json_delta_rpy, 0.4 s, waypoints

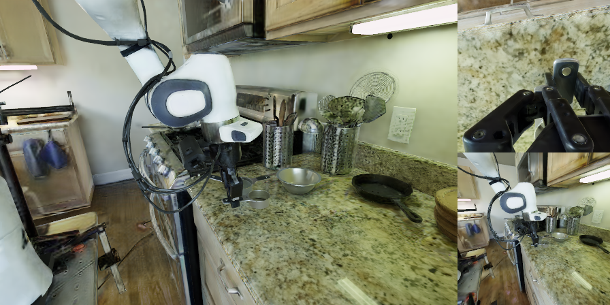R 468 -40 67, 12 -1 -99, 23 97 2, 25. Camera 219 -484 374, 45 83 -33, 87 -49 -4

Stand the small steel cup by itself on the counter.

{"arm": {"position": {"x": 3.3, "y": 0.9, "z": -42.4}, "rotation": {"roll": -1.0, "pitch": -1.8, "yaw": -4.4}, "grip": 0.00}}
